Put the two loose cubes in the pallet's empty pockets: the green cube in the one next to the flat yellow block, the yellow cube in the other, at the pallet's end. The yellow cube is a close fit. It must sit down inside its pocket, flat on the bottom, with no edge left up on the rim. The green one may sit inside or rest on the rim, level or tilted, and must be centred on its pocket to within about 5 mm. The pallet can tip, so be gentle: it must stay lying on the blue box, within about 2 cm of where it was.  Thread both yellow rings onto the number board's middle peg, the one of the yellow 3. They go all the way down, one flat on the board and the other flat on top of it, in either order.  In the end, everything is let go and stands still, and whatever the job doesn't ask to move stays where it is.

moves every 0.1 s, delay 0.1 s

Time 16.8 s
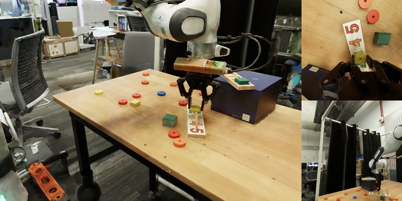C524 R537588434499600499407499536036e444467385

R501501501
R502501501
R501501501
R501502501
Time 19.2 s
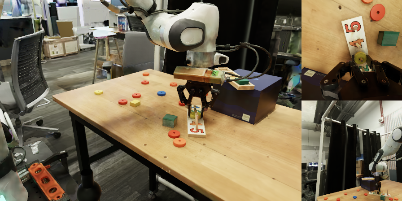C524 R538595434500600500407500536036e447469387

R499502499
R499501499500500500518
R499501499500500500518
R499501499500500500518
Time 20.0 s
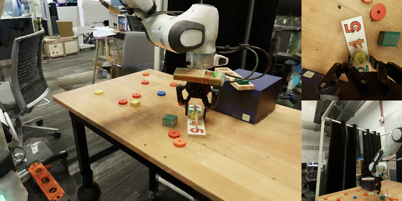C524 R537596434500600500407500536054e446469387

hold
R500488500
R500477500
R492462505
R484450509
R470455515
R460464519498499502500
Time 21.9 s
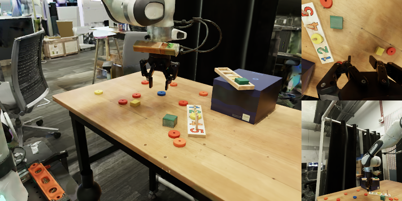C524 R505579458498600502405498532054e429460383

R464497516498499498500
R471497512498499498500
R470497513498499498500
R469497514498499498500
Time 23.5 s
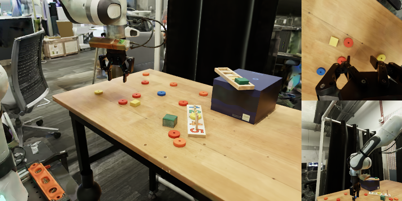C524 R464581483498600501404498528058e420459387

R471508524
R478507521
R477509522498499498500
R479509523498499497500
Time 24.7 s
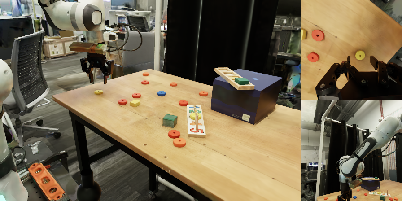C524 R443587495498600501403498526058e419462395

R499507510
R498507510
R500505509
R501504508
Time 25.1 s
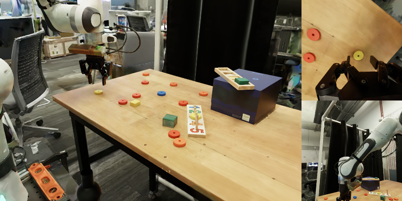C524 R441589497498600501403498526058e419463397

R503502507
R504501506
R505501506
R505500505
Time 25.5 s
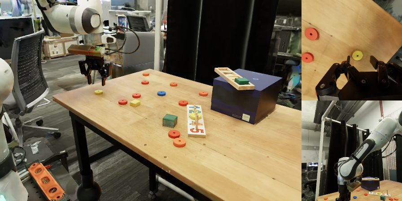C524 R441590497499600501403498526058e419463397

R504501504
R502501502
hold
hold
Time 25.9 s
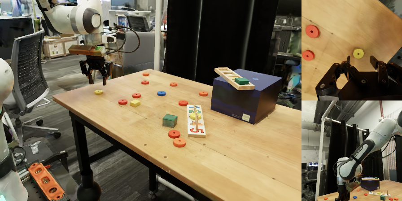C524 R442590499500600501403500526058e419464398

R501499498
R501499497
R501499497
R500499497
R500499498
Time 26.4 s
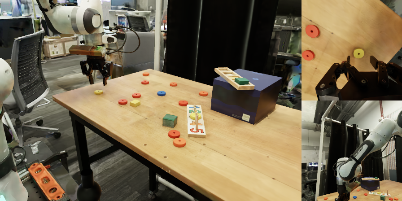C524 R442590499500600500403500526058e419464399

R499498499
hold
hold
hold
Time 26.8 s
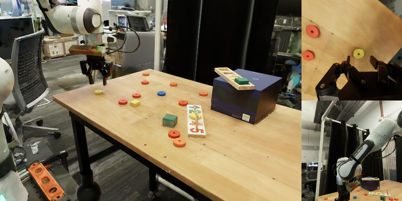C524 R442590499500600499403500526058e419464399

hold
R500506499
R500512499
R500513499
R500516500
R500517501
R500517502
R500516504
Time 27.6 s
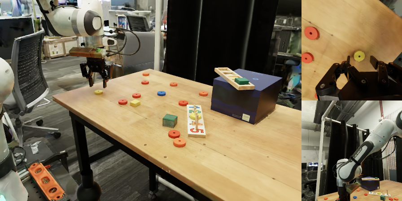C524 R442593498500600498403501526058e420465400

R500516505503500500500
R500515505503500500500
R500514505503500500500
R501511504503500500500
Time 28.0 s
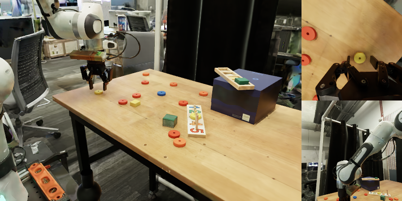C524 R442596498500600497403500526058e420466402

R501509504503500500500
R501507504503500499500
R500506505503500499500
R500505505503500499500
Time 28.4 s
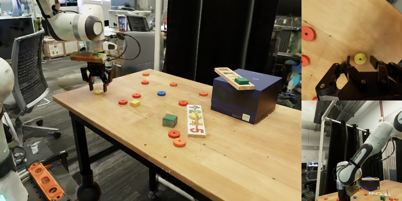C524 R442597497499600497403500526058e421466402

R500506505503500500500
R500505503
R500504501
R500502500
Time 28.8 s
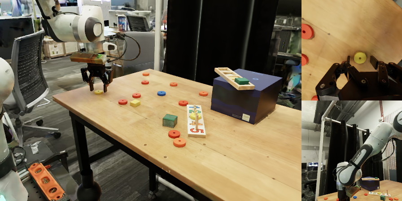C524 R442598499500600499403500526058e421467403

hold
hold
hold
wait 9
R499499499500500500460
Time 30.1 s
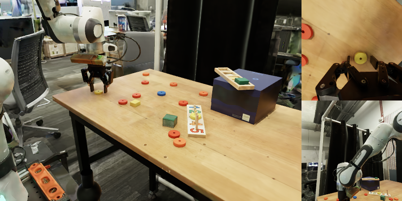C524 R442599499500600500403500526058e421467403

R499499499500500500460
R499499499500500500460
R499500499500500500460
R499500499500500500464
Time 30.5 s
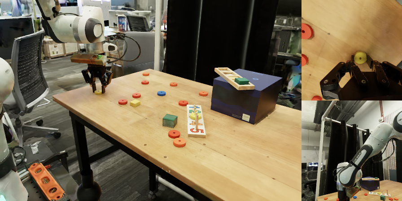C524 R442599499500600500403500526036e421467403

R499500499500500500465
R501489498500500500465
R504478496
R516474488
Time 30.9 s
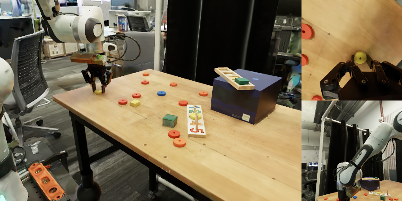C524 R442598499500600500403500526036e421466402

R526473479
R533476472
R537481468
R538485467498497501490
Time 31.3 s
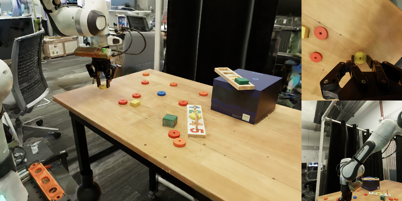C524 R450591495501600501404501527036e421463397

R538488467498497501490
R526492475498497502490
R525492476498497502490
R527492475498497502490
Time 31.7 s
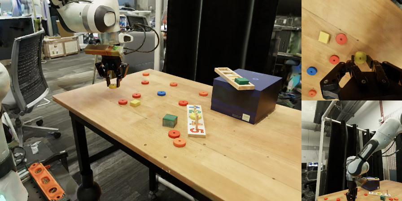C524 R461587487501600501404501527036e422461391

R532491472498497501490
R526493477499497501490
R527493477499497502490
R528493476499497502490
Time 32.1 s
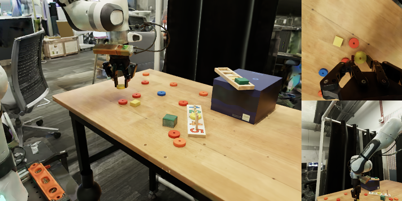C524 R470586480501600501403501526036e422460388

R533492473498497502490
R526493478498498502490
R527493477499498502490
R529493477499497502490
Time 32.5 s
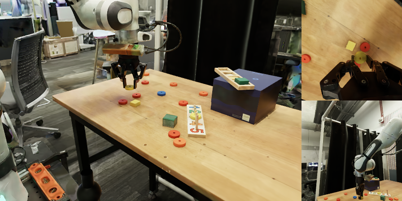C524 R480584474501600501403501525036e423459386

R534493474499497502490
R526495479499497502490
R528495479499497502490
R529494478499497502490
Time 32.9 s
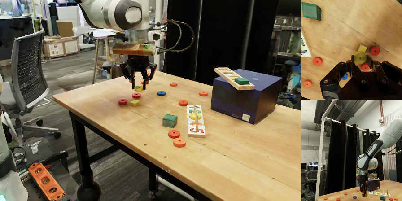C524 R489583467501600501403501524036e425459384

R534494476499497502490
R527494481499497502490
R530494481499497502490
R532494481499497502490
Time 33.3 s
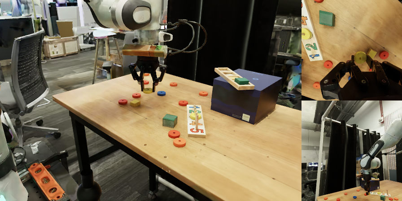C524 R498582460501600501403501523036e426459382

R537494479499497502490
R530495484499497502490
R532497484498497502490
R535499483498497502490
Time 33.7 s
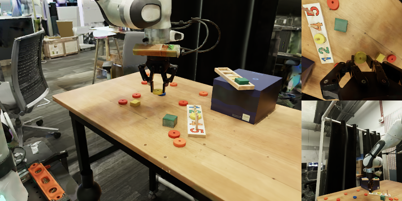C524 R507580453502600501403502523036e428459381

R540500481498497502490
R534501485499498503490
R536503484499498503490
R537503484499497503490
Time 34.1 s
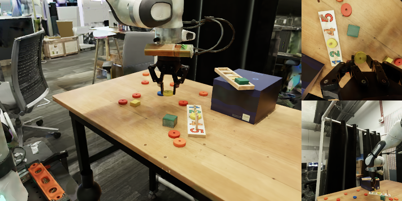C524 R516579446502600501402502522036e430460380

R542504481499497502490
R534504486499497502490
R533506487499497502490
R530507489498497503490
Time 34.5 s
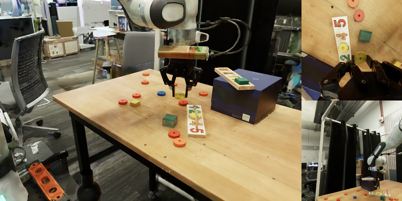C524 R525580440502600501402502521036e434461381

R529508490498498503490
R528508491499498503490
R525507492499498502490
R520506495499498502490
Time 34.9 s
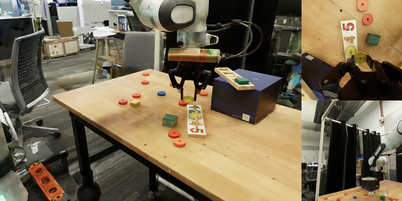C524 R532581436502600500402502521036e437463381

R515508498499498502490
R512509501499498502490
R511511501499497502490
R511512501499498502490
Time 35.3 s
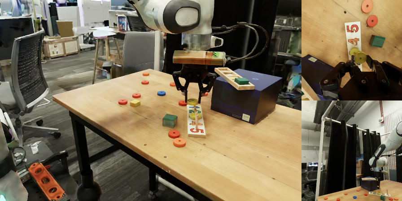C524 R534582434502600500402501521036e439464382

R512513501
R512512501
R512509502
R511507503
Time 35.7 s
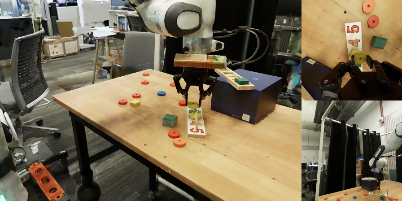C524 R535585433500600499402500521036e441465383

R511505503
R510504503
R510503503
R510503503
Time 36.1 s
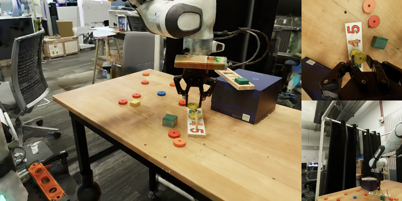C524 R535585433500600499402500521036e441465383

R509504503
R506503502
R503502502
hold
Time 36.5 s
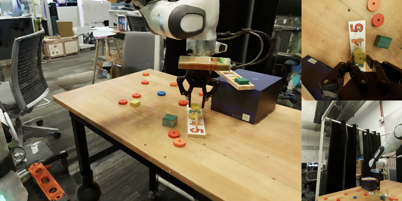C524 R537586434500600500402500520036e443466384

R498499500
R497498499
R496498499
R496498499
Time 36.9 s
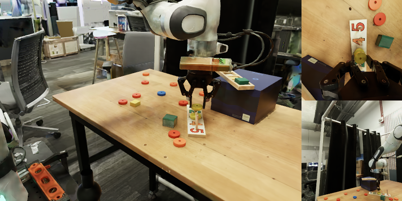C524 R538587434500600500402500519036e444467385

R497498499
R498498499
R498498499
R498498499
R498498500
R498498500
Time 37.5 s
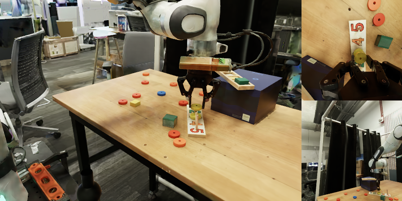C524 R538587434500600499402500519036e444467385

hold
hold
hold
R499501499
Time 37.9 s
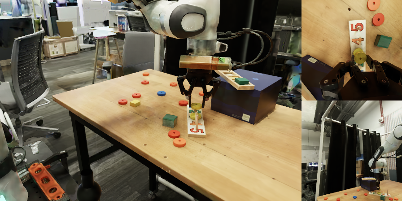C524 R537586434500600499402500519036e443467385

R499501499
R499503499
R499505500
R500505501
R501505501
R502504502
R502504502
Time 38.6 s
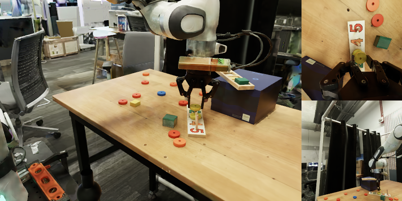C524 R536587434499600499402499519036e443467385

R503504502
R503504502
R503504502
R503504502
R504504502
R504504503
R504504503
R503504502
R502503502
R501502501
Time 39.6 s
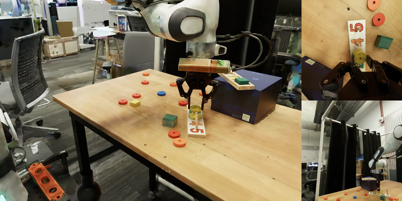C524 R537588434500600499402500519036e444467385

hold
R500501501
R500501501
R500501501
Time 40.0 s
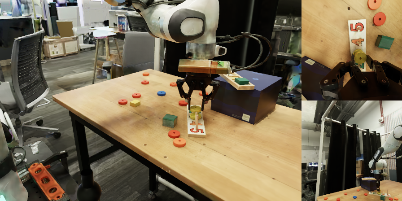C524 R537589434500600499402500519036e444467385

R501502501
R501503501
R501503501
R500502500
hold
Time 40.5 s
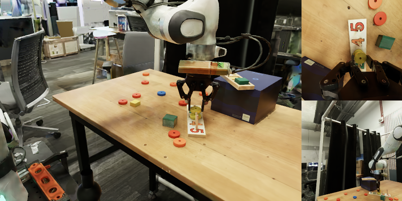C524 R537590434500600499402500519036e444468386

R500499500
R500499500
hold
R501502501
R502505501
R501507501
R500509500
R500508500
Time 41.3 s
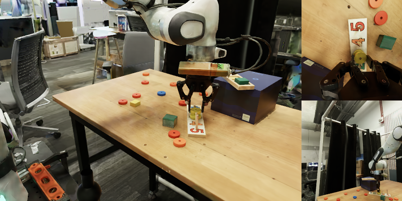C524 R537591434500600499402500519036e445468386

R500506500
R500504500
R500502500
R500501499501499500518
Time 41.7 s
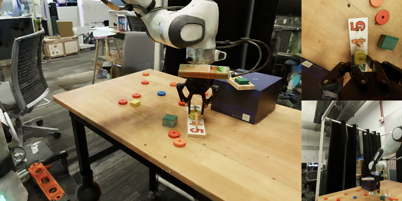C524 R537593434500600499402500520036e445469387

R500501499501499500518
R499501499500499500518
R499501499500499500511
hold
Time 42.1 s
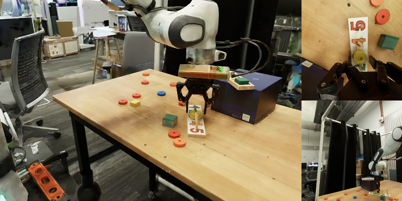C524 R537593435500600500402500520053e445469387

hold
hold
hold
hold
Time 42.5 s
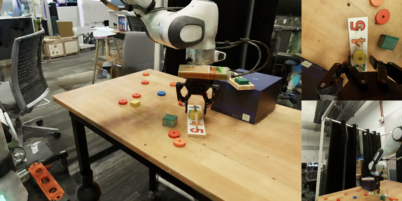C524 R537593435500600500402500519054e445469387

hold
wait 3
R500488499
R500477499
R495467502500504500500
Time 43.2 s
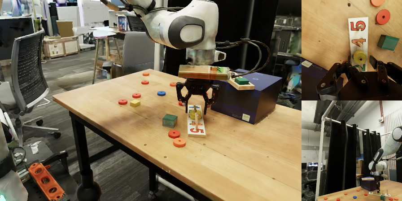C524 R537593435500600500402500519054e445468386

R490459504500508500500
R479464508500516500500
R471471512500522499500
R464481513499526499500
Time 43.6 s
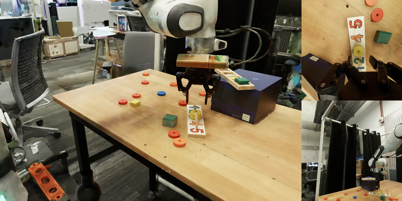C524 R537584437503600503404502526054e441465384

R463488512499528498500
R466492510499528497500
R470494508499529496500
R473494506499529495500
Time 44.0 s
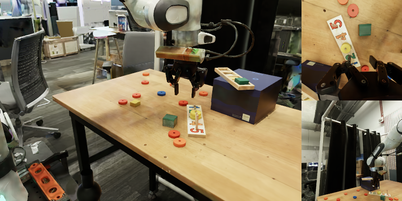C524 R528580443504600503413503550054e435462383

R475495506500529495500
R475495506500529495500
R476495506500529495500
R476495506500530495500
